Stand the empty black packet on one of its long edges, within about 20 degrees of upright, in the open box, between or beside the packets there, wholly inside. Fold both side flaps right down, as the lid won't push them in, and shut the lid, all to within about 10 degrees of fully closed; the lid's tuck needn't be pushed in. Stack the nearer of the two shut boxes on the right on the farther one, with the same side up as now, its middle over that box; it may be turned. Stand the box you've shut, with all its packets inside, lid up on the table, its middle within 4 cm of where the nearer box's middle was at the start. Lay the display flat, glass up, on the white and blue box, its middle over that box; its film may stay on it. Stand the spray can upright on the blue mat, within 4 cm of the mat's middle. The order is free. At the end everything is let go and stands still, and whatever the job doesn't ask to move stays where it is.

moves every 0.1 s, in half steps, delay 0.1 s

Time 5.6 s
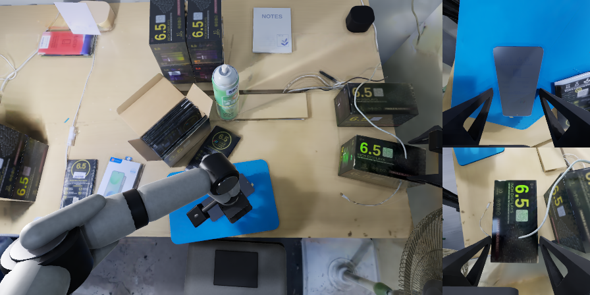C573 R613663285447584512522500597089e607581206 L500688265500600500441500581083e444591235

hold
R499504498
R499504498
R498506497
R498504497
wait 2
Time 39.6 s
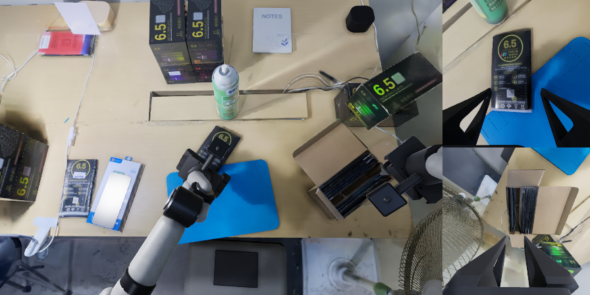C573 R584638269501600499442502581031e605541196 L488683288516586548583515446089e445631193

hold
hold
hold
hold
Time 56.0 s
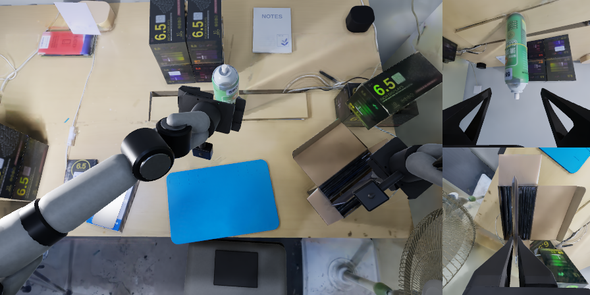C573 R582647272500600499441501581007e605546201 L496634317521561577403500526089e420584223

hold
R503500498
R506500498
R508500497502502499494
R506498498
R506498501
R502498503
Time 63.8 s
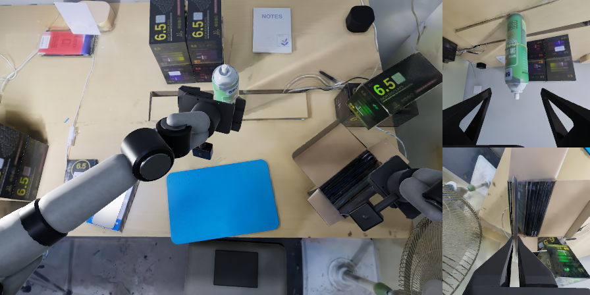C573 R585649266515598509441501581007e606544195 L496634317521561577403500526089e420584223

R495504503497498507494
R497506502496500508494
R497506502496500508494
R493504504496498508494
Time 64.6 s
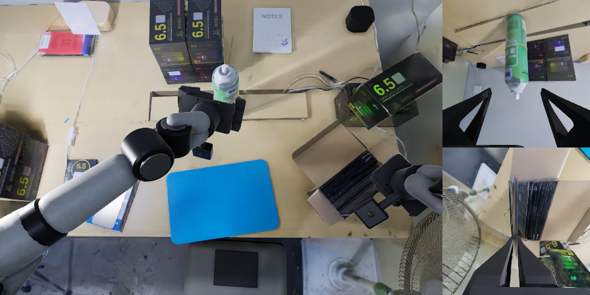C573 R587651266509600504441502580007e606545197 L496634317521561577403500526089e420584223

R493506504496500508494
R493506504496500508494
R493504504496498508494
R493506504494498509494
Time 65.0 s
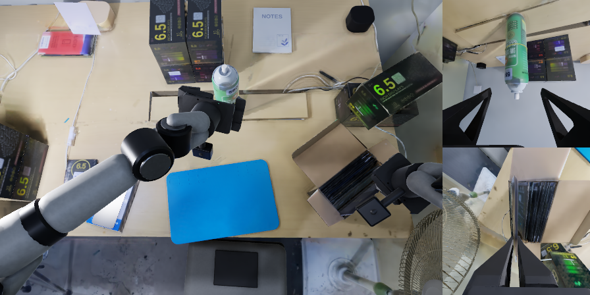C573 R587653266505600502440502580007e606547198 L496634317521561577403500526089e420584223

R493506504494500509494
R492504503497500507494
R489500502
R491498501
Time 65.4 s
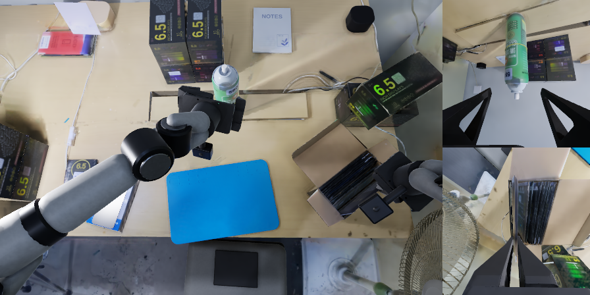C573 R588654267502600499441502581007e606548200 L496634317521561577403500526089e420584223

R492496503
R491496504
R492496503
R492498503
R494498502
R497498502
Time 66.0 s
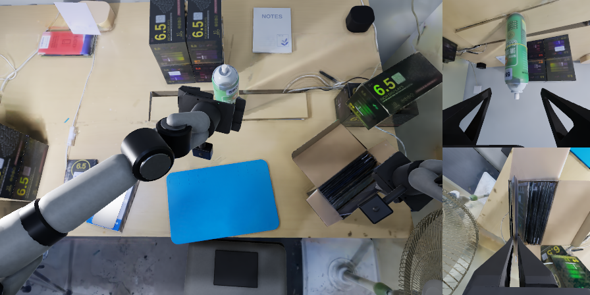C573 R587654267501600499440501580007e606548200 L496634317521561577403500526089e420584223

R497498502
hold
hold
hold
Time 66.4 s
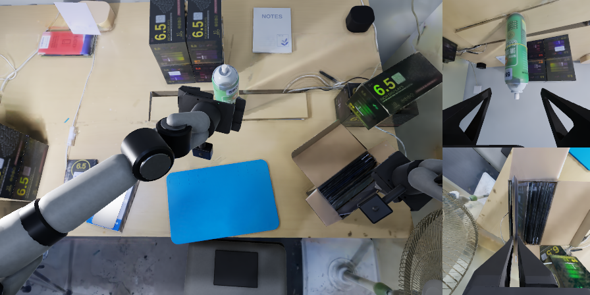C573 R587654267501600499440501580007e606548200 L496634317521561577403500526089e420584223

R500508500
R500516500
R500522500500502500494
R504524499
R504524499
R504524499502502499494
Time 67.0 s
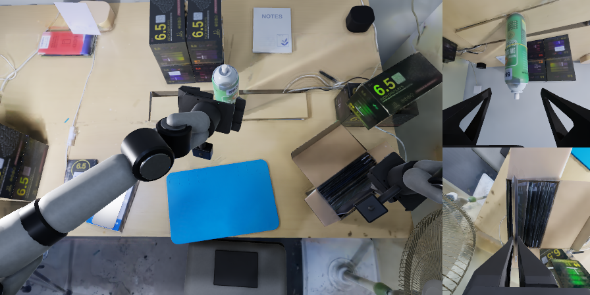C573 R586657267500600499441501581007e606550201 L496634317521561577403500526089e420584223

R503522501
R502518503
R499514510
R497510514502502499494
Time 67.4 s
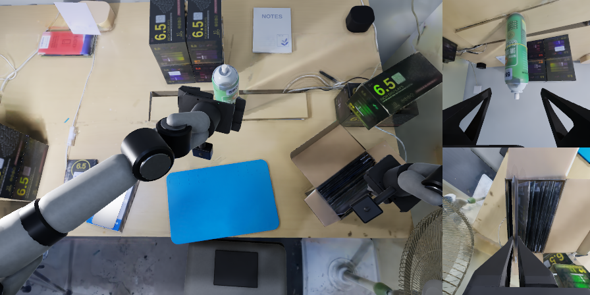C573 R586660267500600498442501581007e605552202 L496634317521561577403500526089e420584223

R494506516
R493504519
R497506514
R499508510
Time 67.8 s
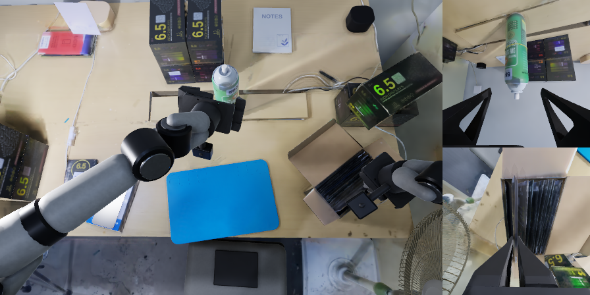C573 R584662269500600499442501581007e605554204 L496634317521561577403500526089e420584223

R504512502
R508514497
R508516497
R509516499
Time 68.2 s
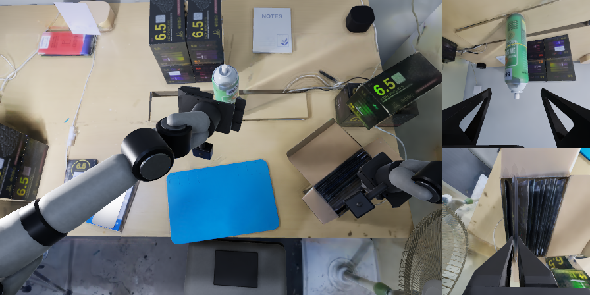C573 R584664269499600499442501581007e605555205 L496634317521561577403500526089e420584223

R509514499
R507512500
R507512500
R507514500
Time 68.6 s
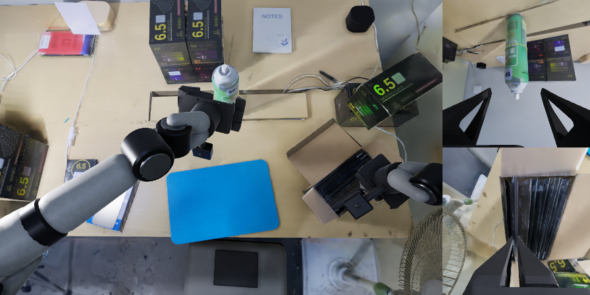C573 R584666269499600499442500581007e605556205 L496634317521561577403500526089e420584223

R508510502
R508506502
R509504499
R509504499
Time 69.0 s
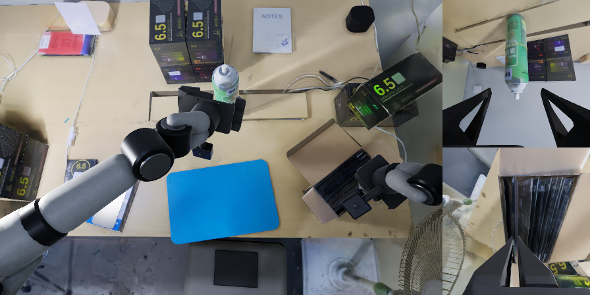C573 R584667269499600499442500581007e604557206 L496634317521561577403500526089e420584223

R510502501
R508502502
R508500502
R506500501
R506500501
R504498502
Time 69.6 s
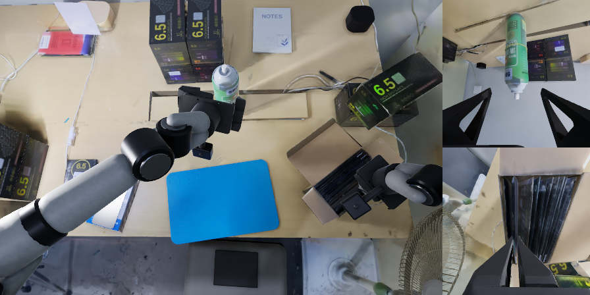C573 R584667269499600499442500581007e605557206 L496634317521561577403500526089e420584223

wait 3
R503500501500500500514
R500500500500500500509
R500500500500500500506
R494500499
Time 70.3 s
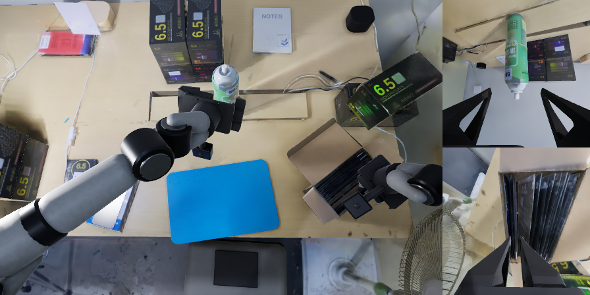C573 R585667269500600499442501582016e605557206 L496634317521561577403500526089e420584223

hold
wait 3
R497480499
R499460498
R502450503
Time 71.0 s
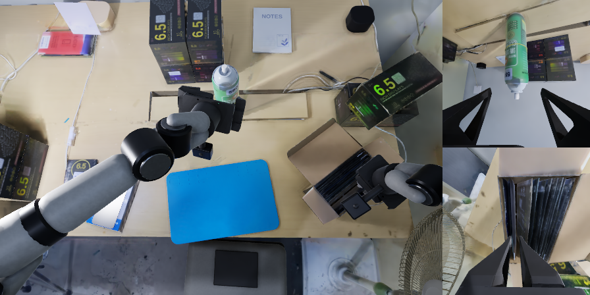C573 R584666269499600500441500581015e605556205 L496634317521561577403500526089e420584223

R514452503
R510460501
R507462500
R507476500
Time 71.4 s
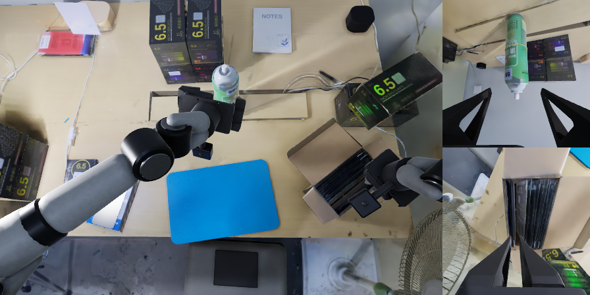C573 R585657270500600500442500581015e605551203 L496634317521561577403500526089e420584223

R504488499
R502496499
R501498497
R502498496
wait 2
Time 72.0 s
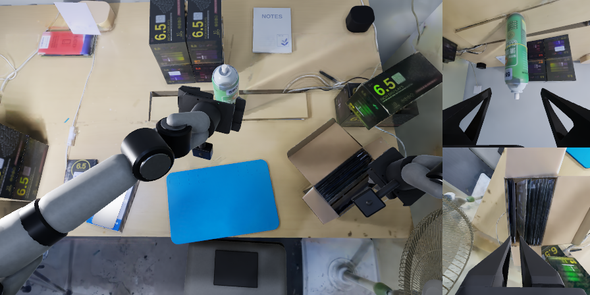C573 R585656270500600500442500581015e605550202 L496634317521561577403500526089e420584223

hold
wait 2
R533494531500498500494
R565488558499498498494
R586490572501500497489
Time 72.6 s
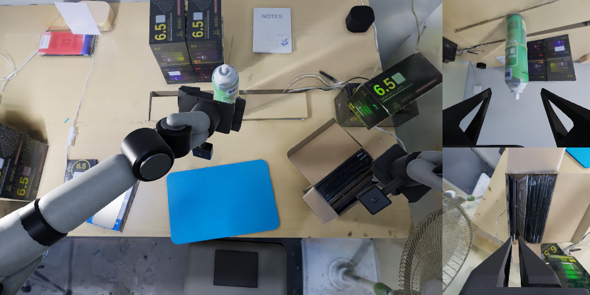C573 R590653273499600500441500581009e605551204 L496634317521561577403500526089e420584223

R576500560499496498493
R560522547
R554530541
R528542525
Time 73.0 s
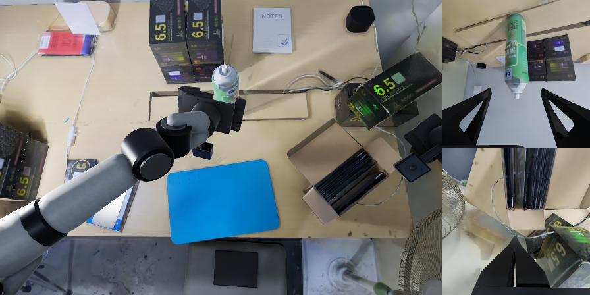C573 R607651287501600501441499581000e602557211 L496634317521561576403500526089e420584223

R504552507
R489560498
R493558500
R481522489
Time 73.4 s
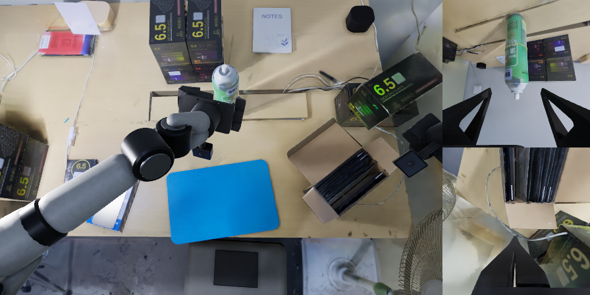C573 R611659289501600500441501581000e600563216 L496634317521561576403500526089e420584223

R466490477
R457476475
R467478476
R471502471
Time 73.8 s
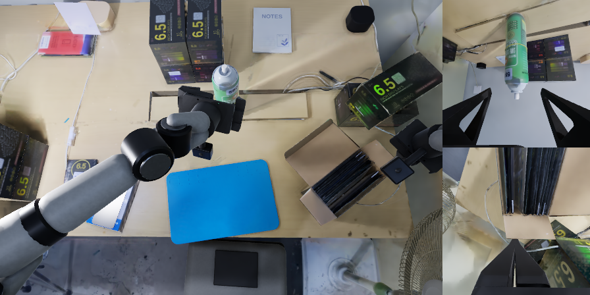C573 R602659285500600500439500579000e601561213 L496634317521561576403500526089e420584223

R470518469
R470532472
R470540477
R476534482
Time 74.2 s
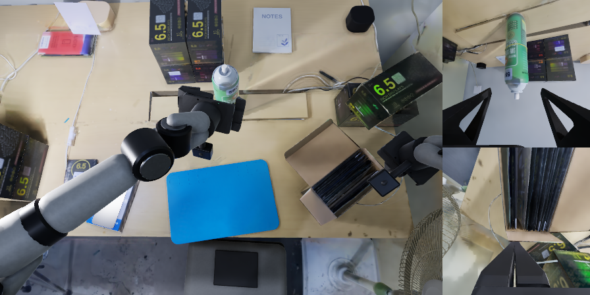C573 R596661280501600499440501580000e603558210 L496634317521561576403500526089e420584223

R477532479
R480518480
R482504483
R476478478
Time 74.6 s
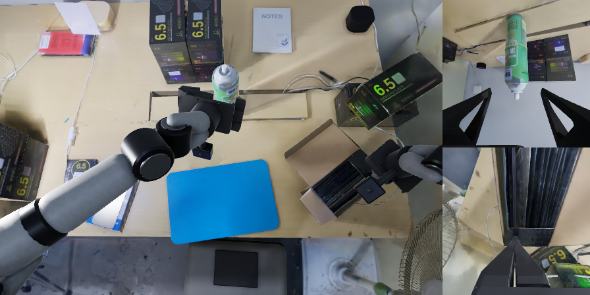C573 R591665276500600499440501580000e603558209 L496634317521561576403500526089e420584223

R467456476503500498500
R447452470513502487500
R433462460521502474500
R411476446526498466500
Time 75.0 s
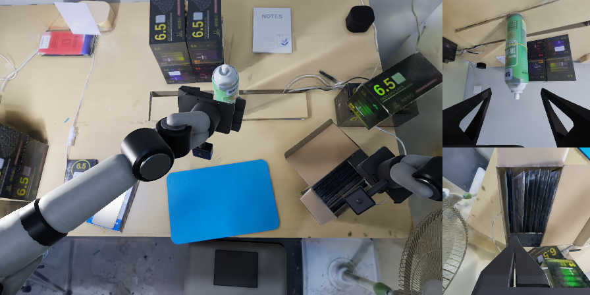C573 R582658270507600504441500581000e604552204 L496634317521561576403500526089e420584223

R411478449530498461500
R403480451529498464500
R392482456528496467500
R398498455525496472500
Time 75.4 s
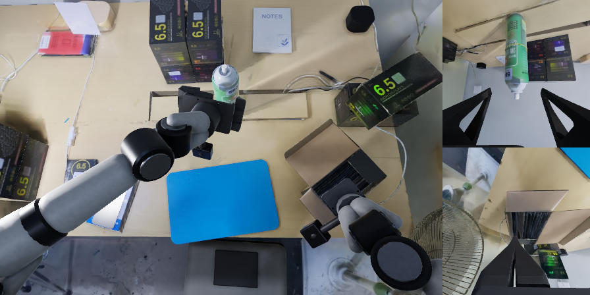C573 R566655258534591522443502582000e601551207 L496634317521561576403500526089e420584223

R404512453519494478500e420562601
R427532469514494488500e429566578
R447552478507494496500
R480558487
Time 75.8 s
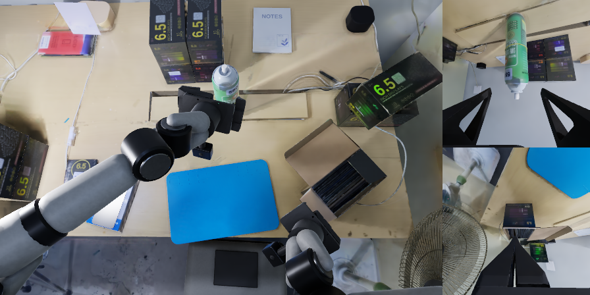C573 R551658250546582533441501580000e588562223 L496634317521561576403500526089e420584223

R494554499
R508528512
R513502520
R518482519
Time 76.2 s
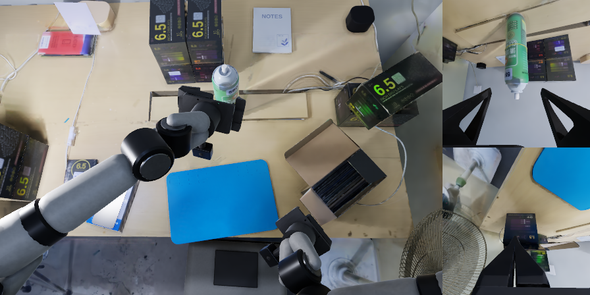C573 R551666250547582533440502580000e586568224 L496634317521561576403500526089e420584223

R525472517499500503500e540476469
R530468523495502511500e558468447
R537472526491502515500
R544490523485502522500
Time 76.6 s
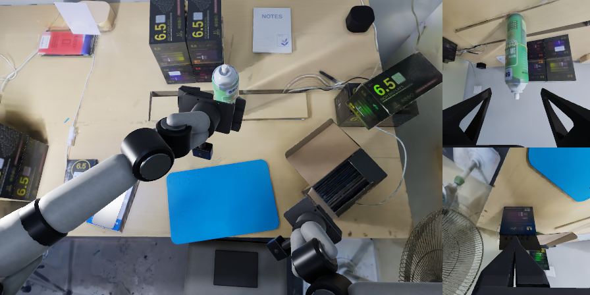C573 R554661255542585531439501580000e594563218 L496634317521561576403500526089e420584223

R549500523484502523500
R549514527490502514500
R544534519494502506500
R534540511
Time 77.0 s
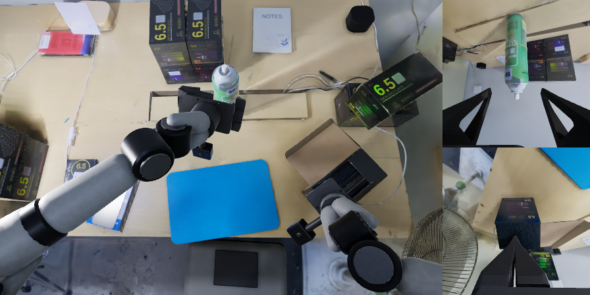C573 R564660261532592523440501580000e602558208 L496634317521561576403500526089e420584223

R523534513
R519518514
R515508512
R509482511
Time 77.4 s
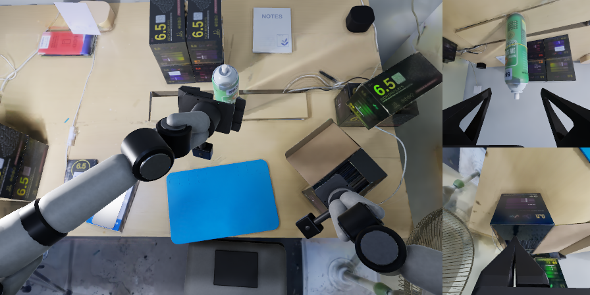C573 R569665264531592522440501580000e603559208 L496634317521561576403500526089e420584223

R513460513
R516436521
R515424533
R518420538
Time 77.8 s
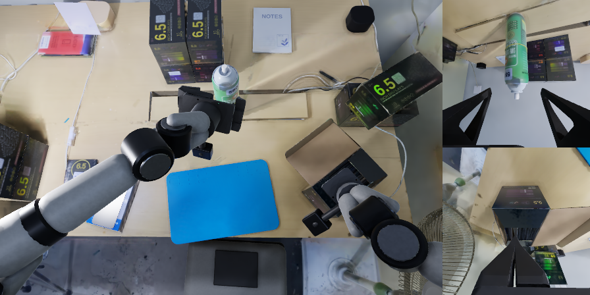C573 R571657266530593521440501580000e604554205 L496634317521561576403500526089e420584223

R520422537
R513454523
R504486507
R498506494
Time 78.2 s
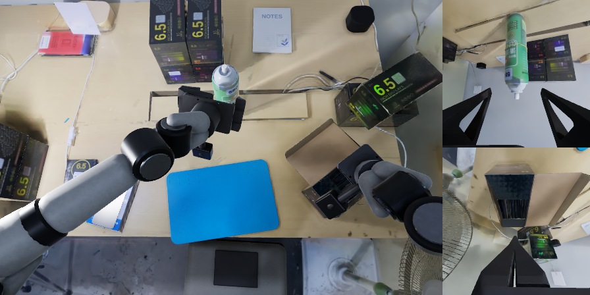C573 R574644274530592523440499580000e604547202 L496634317521561576403500526089e420584223

R498508494
R498506494
R498506494
R498504497
hold
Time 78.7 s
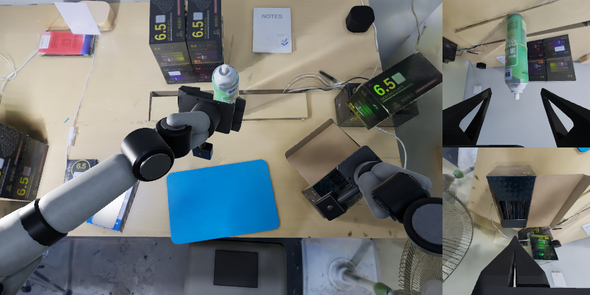C573 R574644273531592523440500580000e604548202 L496634317521561576403500526089e421584223

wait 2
R461516502504494495500 L503514512
R418530504509490489500 L507530524
R383540505511482488500 L511536531
R377538507512482490500 L514534529500502500500
